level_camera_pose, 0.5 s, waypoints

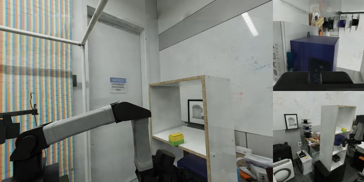R 229 383 514, 70 36 62, 28 -93 23, 0. Camera 236, 0 -4 100, 100 4 0
R557596379570536562528407523000

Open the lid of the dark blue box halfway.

R562591380572530563522405522000
